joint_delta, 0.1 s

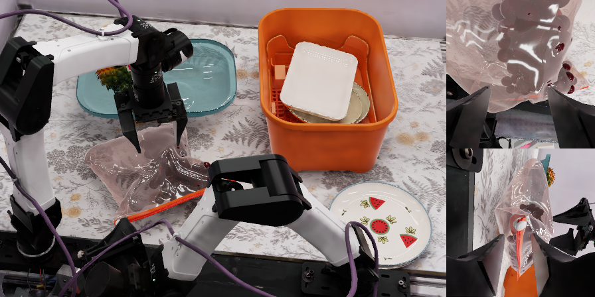R joints 108 124 64 21 69 -52, 32 141 69, 80 55 -24, 20 14 97, 36. L joints -39 96 79 -71 -3 -60, 215 104 127, 7 1 -100, 37 -93 2, 71. Camera -694 -139 1145, 66 8 -74, 12 -99 0

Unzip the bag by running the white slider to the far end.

R490506501534466466499 L490508477513496490499
